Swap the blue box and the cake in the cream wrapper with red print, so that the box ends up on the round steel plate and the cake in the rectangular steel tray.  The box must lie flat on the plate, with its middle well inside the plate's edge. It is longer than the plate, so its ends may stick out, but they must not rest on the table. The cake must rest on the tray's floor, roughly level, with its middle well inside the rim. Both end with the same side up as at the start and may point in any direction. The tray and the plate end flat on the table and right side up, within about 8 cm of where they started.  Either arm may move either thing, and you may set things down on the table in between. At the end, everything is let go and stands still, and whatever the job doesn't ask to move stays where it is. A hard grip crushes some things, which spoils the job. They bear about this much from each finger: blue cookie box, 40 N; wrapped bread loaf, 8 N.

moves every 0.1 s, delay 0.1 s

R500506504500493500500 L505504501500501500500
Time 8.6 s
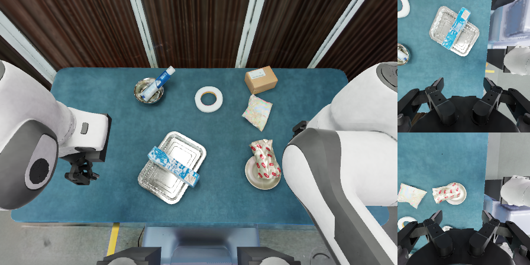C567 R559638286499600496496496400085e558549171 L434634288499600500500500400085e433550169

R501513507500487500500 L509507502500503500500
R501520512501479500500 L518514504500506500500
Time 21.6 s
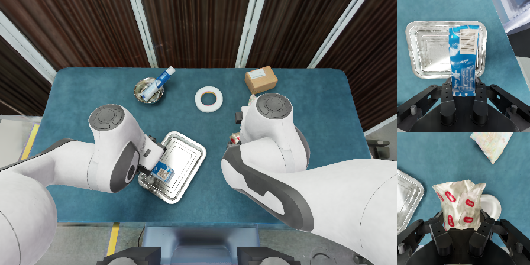C567 R535680304502600500600498503072e557542217 L451681297501600498448499415040e435542211

R449505500498508500500 L449494497
R449505500498508501500 L449494497501502502500
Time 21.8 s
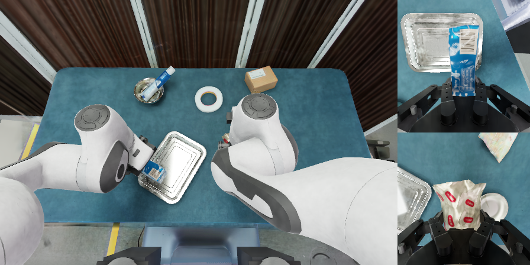C567 R528679304503600500600497500072e555542218 L444680297502600499448500414040e434541210

R448506500498508501500 L449494497
R449506500498508501500 L449494496
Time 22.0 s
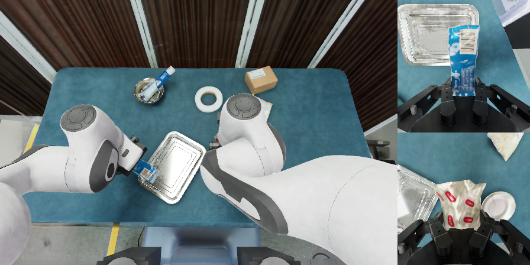C567 R521679303504600500600496496072e553543220 L438680298502600499448500415040e433541209

R448506500498508501500 L449495496
R448506500498508501500 L449495495
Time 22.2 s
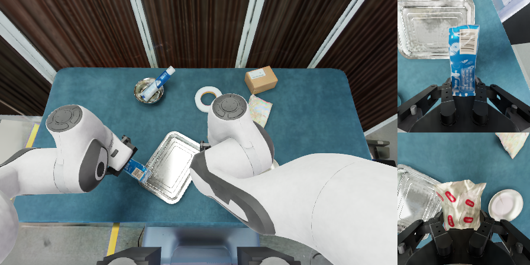C567 R514679303504600500600496493072e551543221 L431680298502600500448501415040e432541209

R447506499497508501500 L449495495
R447506499497508500500 L450494496
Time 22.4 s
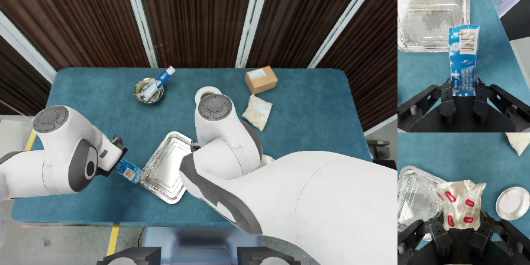C567 R507679303504600499599496490072e549544223 L424680297502600500448501415040e431541208

R447507499497508500500 L451494497
R447510500498508501500 L459493499
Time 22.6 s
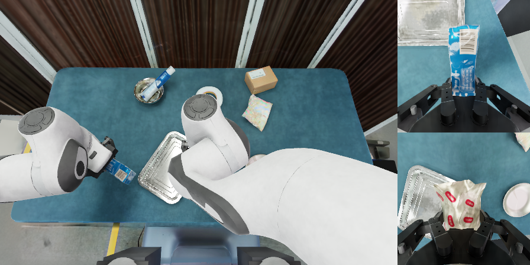C567 R500679303505600499599495486072e547545225 L418680297502600500448501415040e430541208

R447513500498508501500 L466494499
R449518500497508501500 L477495500
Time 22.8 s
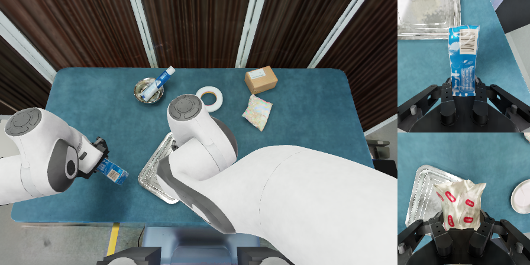C567 R493680302505600499598495483072e544546227 L413679296502600501448502415040e429541208

R450522500497507500500 L485496500
R454530500497507500500 L489497500
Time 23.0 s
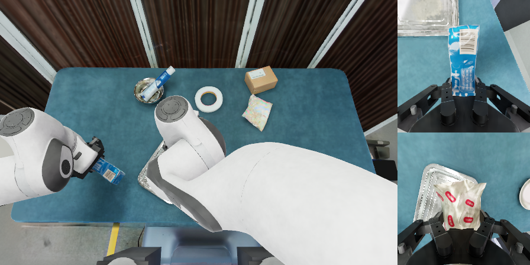C567 R486681302505600498598495479072e541547229 L410679296502600501448502415040e429541208

R459536501497507500500 L491497499
R471531502498506500500 L491497499
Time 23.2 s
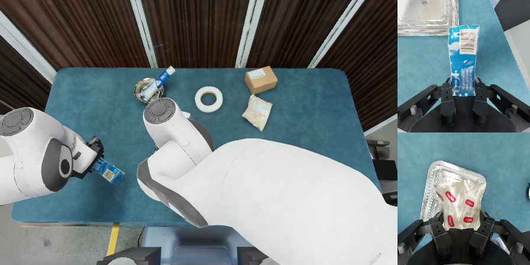C567 R480684301505600497597494476072e537549233 L410678296502600501448502415040e429541208

R480533503499504501500 L492498500
R485532505500503501500 L494498500
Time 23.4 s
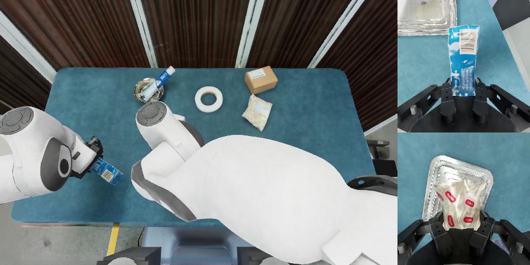C567 R476689301506600495596493473072e534551236 L409678296501600500447501415040e429541208

R488531505 L497499500
R490525505
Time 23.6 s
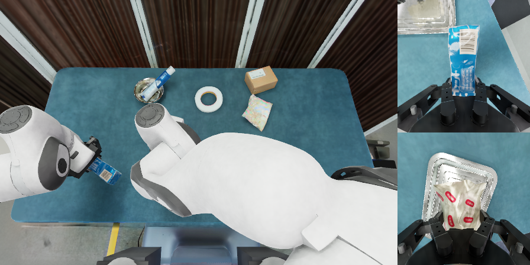C567 R475692301506600494596492472072e532553239 L408678296500600500446500416040e428541208

R491522504
R491519504
